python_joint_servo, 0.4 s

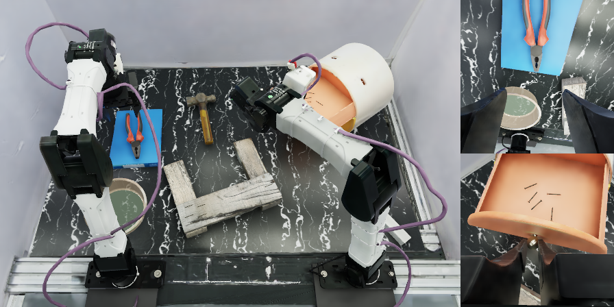R joints 42 110 101 -66 65 73, 390 -136 226, 70 -60 -40, -65 -76 1, 16. L joints 4 114 116 -77 -3 -8, 399 336 187, 27 7 -96, 24 -97 -1, 72. Camera -172 33 944, 50 0 -86, 1 -100 0
right.servo_j([0.735, 1.919, 1.771, -1.159, 1.135, 1.266])
right.gripper.move(0.016)
left.servo_j([0.065, 1.992, 2.024, -1.338, -0.056, -0.140])
left.gripper.move(0.072)

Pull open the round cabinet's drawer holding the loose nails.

right.servo_j([0.734, 1.912, 1.775, -1.168, 1.112, 1.261])
right.gripper.move(0.000)
